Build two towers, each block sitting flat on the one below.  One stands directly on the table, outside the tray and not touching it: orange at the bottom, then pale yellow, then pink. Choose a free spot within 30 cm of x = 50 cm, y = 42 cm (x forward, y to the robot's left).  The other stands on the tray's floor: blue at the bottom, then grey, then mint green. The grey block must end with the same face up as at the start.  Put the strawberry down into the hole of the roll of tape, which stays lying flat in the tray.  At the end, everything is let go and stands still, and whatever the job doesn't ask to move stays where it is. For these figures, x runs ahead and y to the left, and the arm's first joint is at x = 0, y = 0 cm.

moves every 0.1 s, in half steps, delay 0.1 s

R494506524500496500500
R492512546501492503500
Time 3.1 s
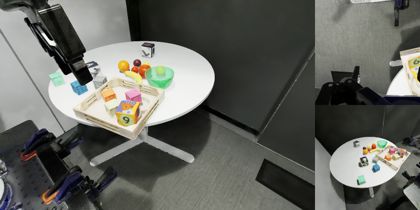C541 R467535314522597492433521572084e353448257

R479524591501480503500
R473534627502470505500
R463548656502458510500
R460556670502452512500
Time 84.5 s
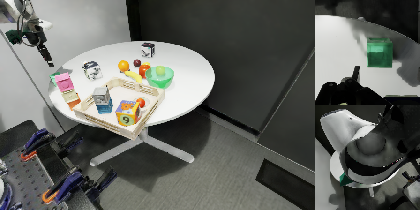C541 R361592445499600500435500576084e388464347

R502496494
R502496496
hold
hold
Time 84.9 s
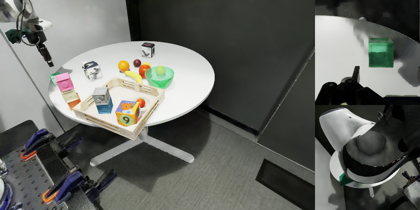C541 R361591445500600499436500576084e388464347

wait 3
R498528499500498500500
R498556499500496500500
R497584501
R496604505502494501500
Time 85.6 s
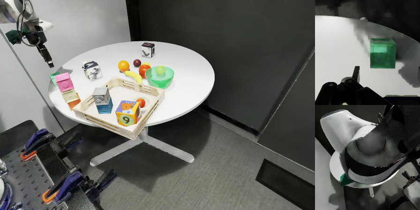C541 R362593444500600498435502576084e388465347

R495602513504494502500
R492594518506496502500
R492572520506498502500
R492554520507498503500
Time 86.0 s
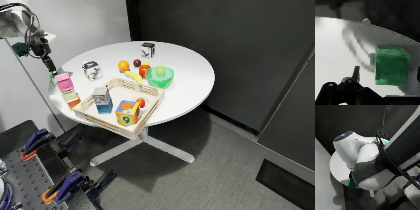C541 R362606442501600497434503575084e387470351

R493534521507500503500
R493522521507500503500
R493514521506500502460
R493512521506500502460
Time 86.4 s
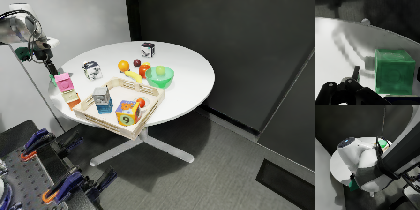C541 R362610442501600497433503575083e387473353

R494512519506500502460
R492512518506500502460
R494514515504500502460
R496512509502500501460
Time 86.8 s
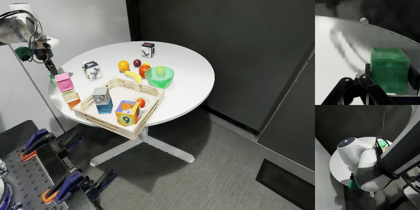C541 R362610443500600498434501575051e387473353

R496510509502500501460
R497510507502500501460
R497510507502500501460
R498510506
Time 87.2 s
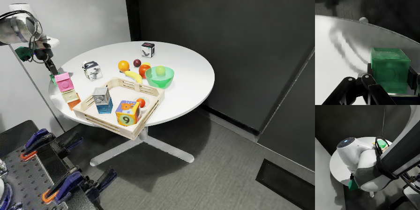C541 R361610444500600499434501575048e387473353

R498510506
R498510506
R498510506
R498486499
R500460494
R507418488502504501490
R513378479500510500490
R531346463499514502490
R545332439495518502490
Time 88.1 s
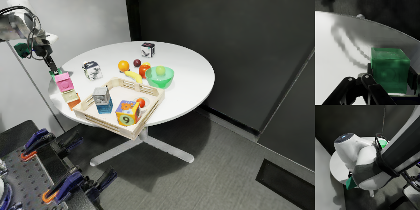C541 R362604447501600502435498576048e387470351

R566338410492522503490
R582350391490524502490
R597368371490526502490
R609384359490528502490
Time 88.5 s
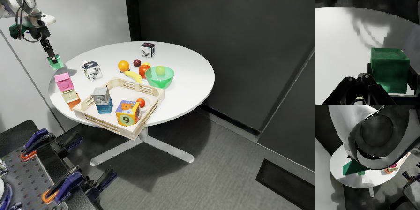C541 R371583444501600503443497582048e390458341

R618400348492530503490
R625412340492532503490
R631426336492532503490
R634436335492532503490
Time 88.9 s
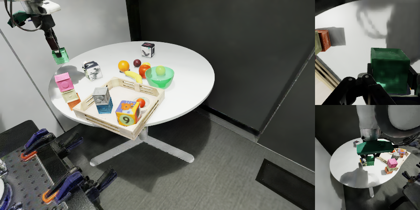C541 R390571431501600503457498590048e393446326

R633448337494532504490
R630456338494532504490
R629466341496530505490
R626472344496530505490
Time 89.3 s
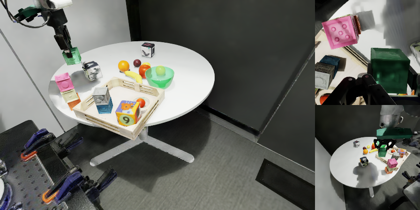C541 R412565414502600501474499597048e394439312

R622488352497528507490
R619500359497526507490
R598528378499520508490
R580552397501516507490
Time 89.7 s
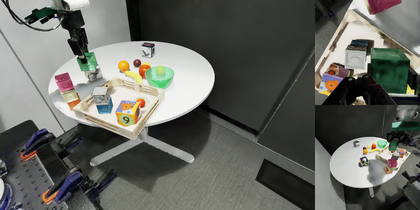C541 R435564397502600499489501599048e395437304

R542570424502512505490
R514582445501508507490
R492574462500504506490
R484562470500502506490
